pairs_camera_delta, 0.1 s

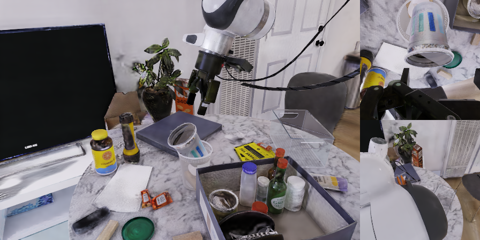R 43 -30 716, -28 91 30, 30 38 -88, 87. Camera 572, -3 -90 -44

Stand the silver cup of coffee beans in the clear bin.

position x=+5 y=+35 z=+28 rotation rx=-0.5 ry=-1.4 rz=+4.0
